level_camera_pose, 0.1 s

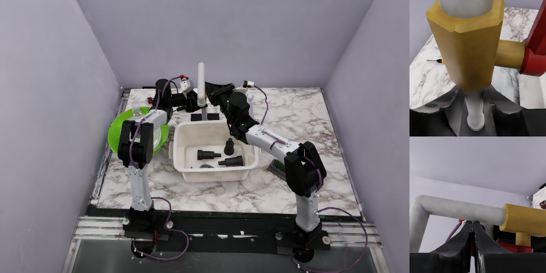R -9 642 643, -38 -12 92, 8 98 16, 0. L -23 773 666, 98 5 18, 18 1 -98, 25. Camera 974, -2 85 53, 100 3 0
R498661411462488592508598516000 L494693416598505518518501402025

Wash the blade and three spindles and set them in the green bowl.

R502660405460486591507598518000 L491694416598505517517500402055
